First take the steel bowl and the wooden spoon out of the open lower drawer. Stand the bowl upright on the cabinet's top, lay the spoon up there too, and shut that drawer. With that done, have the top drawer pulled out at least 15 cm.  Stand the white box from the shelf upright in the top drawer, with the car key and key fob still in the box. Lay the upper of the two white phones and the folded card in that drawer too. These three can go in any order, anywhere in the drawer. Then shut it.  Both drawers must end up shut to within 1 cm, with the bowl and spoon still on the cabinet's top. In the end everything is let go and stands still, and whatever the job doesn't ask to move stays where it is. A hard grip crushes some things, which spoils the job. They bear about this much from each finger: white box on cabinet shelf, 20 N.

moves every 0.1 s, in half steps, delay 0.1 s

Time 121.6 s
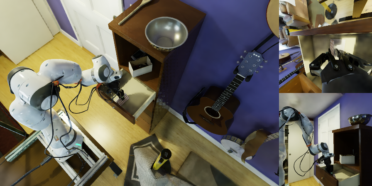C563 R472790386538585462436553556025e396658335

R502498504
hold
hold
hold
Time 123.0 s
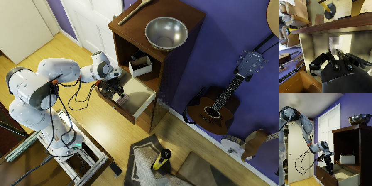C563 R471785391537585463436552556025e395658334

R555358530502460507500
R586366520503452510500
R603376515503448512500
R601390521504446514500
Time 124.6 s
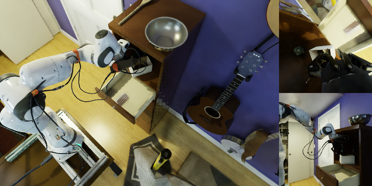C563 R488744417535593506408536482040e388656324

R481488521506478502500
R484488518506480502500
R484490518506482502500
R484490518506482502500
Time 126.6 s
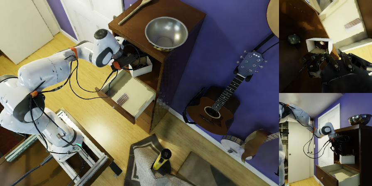C563 R483742423530594516412533466040e387656323

hold
hold
R514516508506496502500
R528534517511494506500
R532548518509494507500
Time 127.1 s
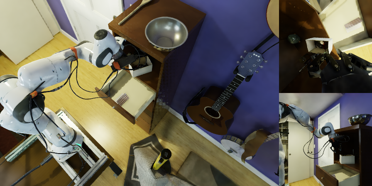C563 R483742423529594518412534466040e388656323

R535558520507494508500
R528560522502496504500
R524556524
R517542521
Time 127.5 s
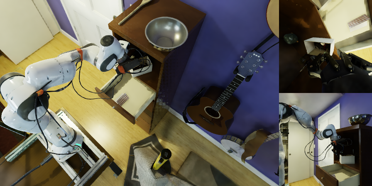C563 R487749424526594523412533466040e391656325

R512526517
R509514512
R508506509
R508504509
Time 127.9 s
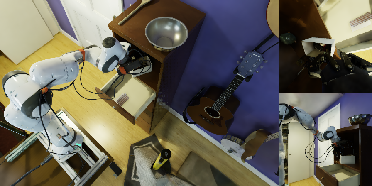C563 R488753426526594523412532465040e393656328

R507504508500500500469
R507504508500500500469
R507504508500500500471
R507502508500500500482
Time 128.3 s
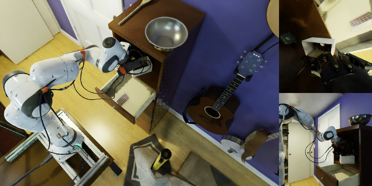C563 R488753426526594523412533465022e393657328

R505500507500500500491
R503500505
hold
hold
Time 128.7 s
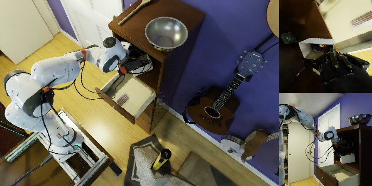C563 R489753427526594523412533465009e394657329

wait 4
R497486498
R497472495
R495460493
R493450489
R491454488
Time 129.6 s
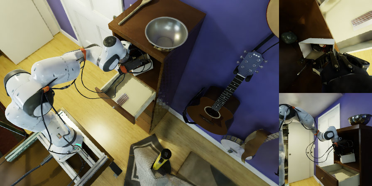C563 R489751427526594523412533465009e394657329

R490464487
R488474486
R490482487
R491484485
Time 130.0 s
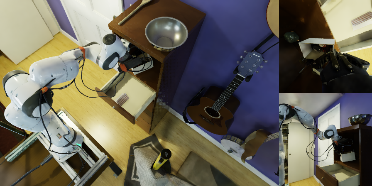C563 R489748428526594523412533465009e393657328

R491484485
R493484487
R493486489
R495494493
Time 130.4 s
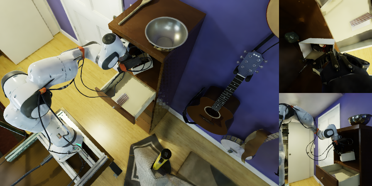C563 R488747427526594523412533465009e393656327

R498500496
R498506499
R498508499
R498506499
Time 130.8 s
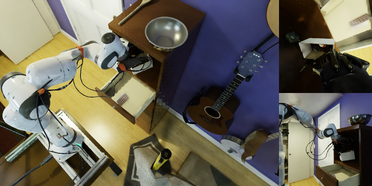C563 R488746426526594523412533465009e392656326

R500504500
hold
hold
hold
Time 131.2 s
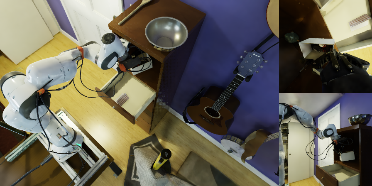C563 R488746426525594522412532465009e392656326

R500494474499494502500
R496486446498486503500
R493480418495482506500
R490472400495480506500
R483468395495478506500
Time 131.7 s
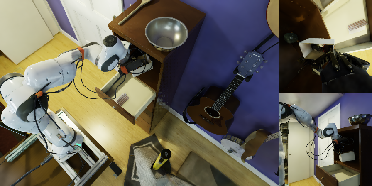C563 R488745419522595523414530459009e390656323

R482474420496482505500
R482478420495482506500
R482480417493482505500
R483478408493480505500
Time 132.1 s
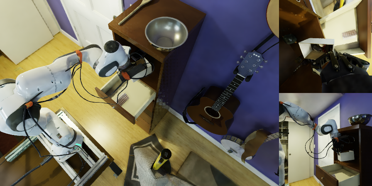C563 R487742407517596522418527450009e385656315

R488480425496484505500
R486478420496482505500
R486478415495480506500
R486478405493478505500
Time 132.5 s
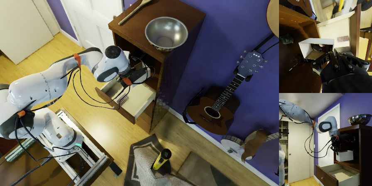C563 R485739395513597521422523442009e382656309

R489482423496484505500
R496506428495486503500
R499532430493484505500
R501552427492482504500
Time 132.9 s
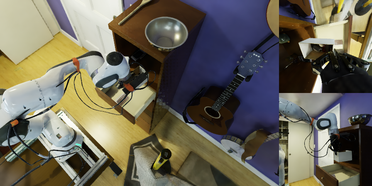C563 R484738384508597521427520434009e379657305

R509572441492486504500
R513582454493488502500
R521590470494492498500
R525572484495494496500
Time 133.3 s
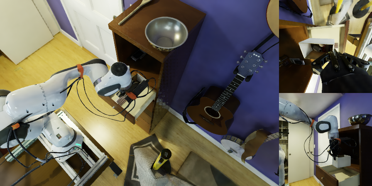C563 R483748376502598519432516428009e380657304

R529576489495496496500
R530580491497496498500
R533590490497494498500
R528574494
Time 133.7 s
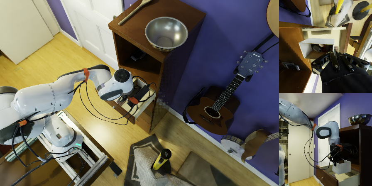C563 R485759374501598518434514426009e384656307

R527572498
R526564500500496497500
R524560501
R523550500
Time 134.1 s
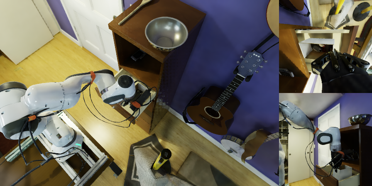C563 R486770372500599517436513424009e389656311

R520544503
R519536505
R518532506
R515524507
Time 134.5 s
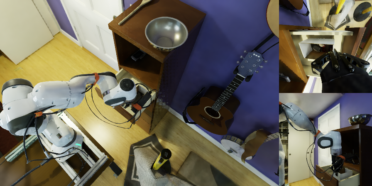C563 R487777372500599517437513424009e392656315

R513522506
R513520506
R513520506
R513522503
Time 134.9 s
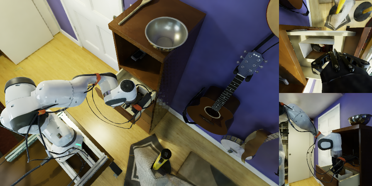C563 R488780372500599517437513424009e394656316

R513520503
R513514503
R512510504
R510508503
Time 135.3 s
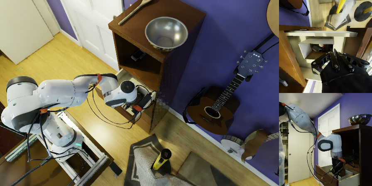C563 R488781372500599517437513424009e395656317

R510508503
R510508503498500499518
R508508503498500499518
R508506503498500499515
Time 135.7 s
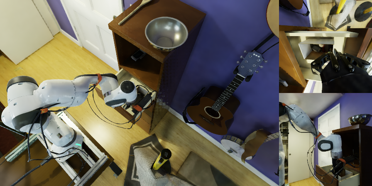C563 R489782372501599517437514424016e395656318

R506504502498500499506
R504500501
R503498500
R503496500
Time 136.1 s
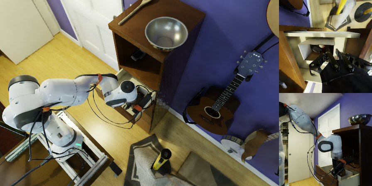C563 R489783373502599517437514423027e396656319

R503496500
R503496500
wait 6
R495474496
R495446493
R486416499505508504500
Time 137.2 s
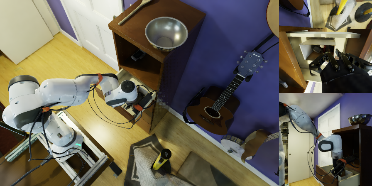C563 R490782373502599516437514423027e396656318

R476394504512516504500
R464412513521526506500
R457440519527534508500
R452470526531540509500
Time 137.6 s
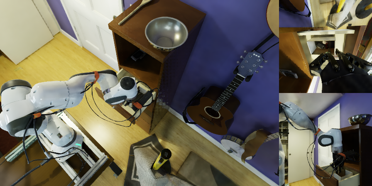C563 R489770375502598522431517429027e391656313

R447490529534542512500
R447498532534544509500
R450498534535544507500
R450496537535544507500
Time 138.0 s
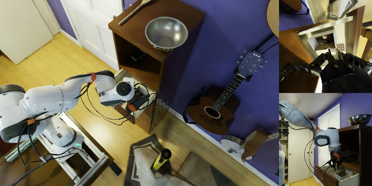C563 R485768380501593536418522447027e387656307

R451494540535544507500
R452490541537546508500
R455488541537546508500
R459484546537546508500
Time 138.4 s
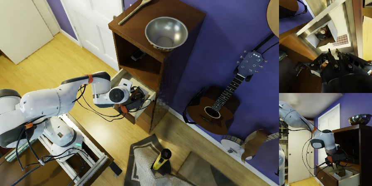C563 R480767387506586550408524470027e384657303

R463482550535544510500
R469476559534544512540
R475470567533542513540
R489464573530538513540
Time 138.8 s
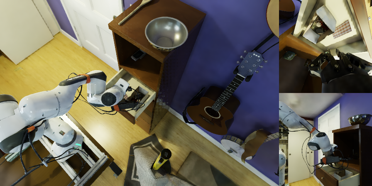C563 R477764396513577562403522494034e385658299

R498460577527534514540
R507460569523528513538
R520456572520524513528
R530458572516520512519
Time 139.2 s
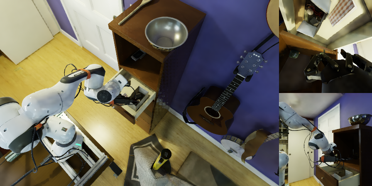C563 R475759407517569570402513511071e390658298

R539460577514520511510
R535474556508516506500
R537484560505514507500
R539488567504516508500
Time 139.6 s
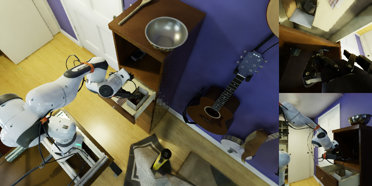C563 R478752418518564575402506518086e394658303

R542488579504516508500
R536492564502512507500
R536504564499510504500
R536510561499510504500
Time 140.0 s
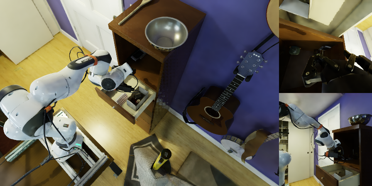C563 R482749428520562576403502524086e396657312

R534512560499510504500
R532514556499508504500
R529514548498506503500
R525514540498506503500
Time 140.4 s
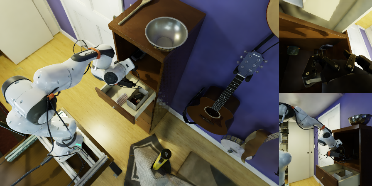C563 R485750436521563575404501527086e397657322

R521514532
R519512525
R517512521
R514512518
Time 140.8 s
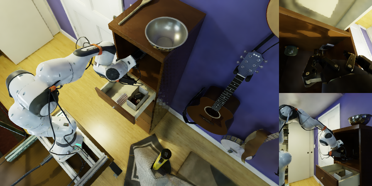C563 R488751441522563574404500528086e397657329

R514510518
R512510517
R510510510
R506508505
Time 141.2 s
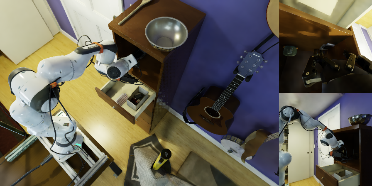C563 R489751444522563574404500528086e398658333

R504508501
R503506500
R503504500
R503504500
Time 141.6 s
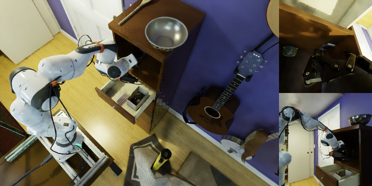C563 R489752444522563574404500529086e398658334

R501504498
hold
hold
hold
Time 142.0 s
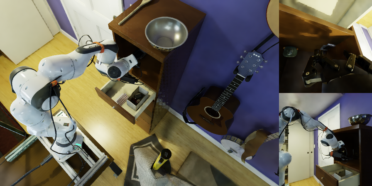C563 R490752444522564574404500529086e398658335

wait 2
R504506511503498500500
R508514519504496498500
R515524532508492496500
R523534541509490495500
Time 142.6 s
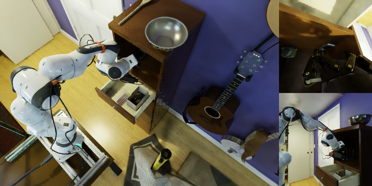C563 R489753446521562576404498529086e398659337

R530540546509490495500
R536544548509490492500
R537544547506490492500
R537542544506490492500
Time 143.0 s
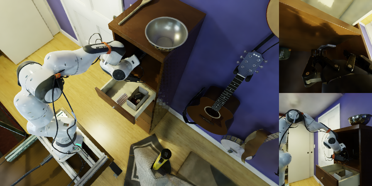C563 R491757453518557580403497524086e399661345

R537538537504494495500
R536534531501496496500
R536530528
R533528529
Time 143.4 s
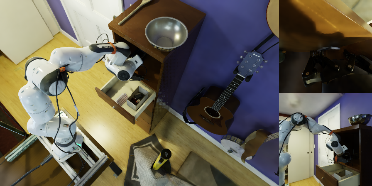C563 R495762459516554582402498520086e401666354

R525522520
R517518511
R514514496
R514508483
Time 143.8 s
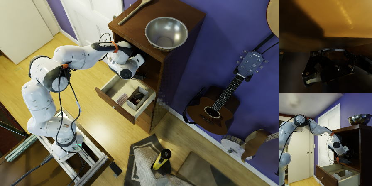C563 R498764462516555582402500520086e402668359

R514504476
R513502470
R509502469
R504504465
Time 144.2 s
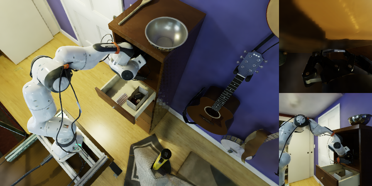C563 R501765460517554582402499521086e403669359

R499504472
R493504477
R486504482500504500500
R484504485500510500500
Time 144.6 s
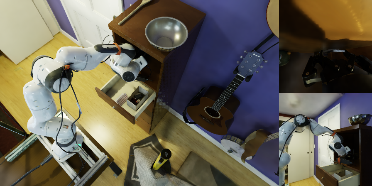C563 R503764458518554582402499521086e404669359

R480506487500522500500
R477506487496530499500
R473506489494528501500
R471504488494524501500
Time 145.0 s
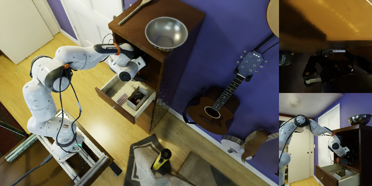C563 R503765459526553581405499531086e403669359

R477500484496516499500
R486496479496510499500
R490494477496506499500
R492494478
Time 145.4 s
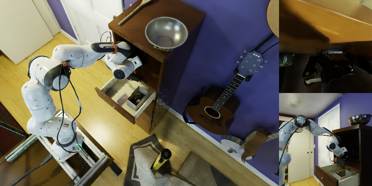C563 R501766460531553579407498538086e401669360

R490492480497504498460
R490490480497504498460
R488490483498502499460
R486494486497500500460
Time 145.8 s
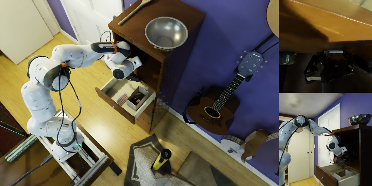C563 R501765459533554578408499540068e401668360

R486498489499500502460
R489502489497500500460
R487502490497498500460
R489502491497498500460
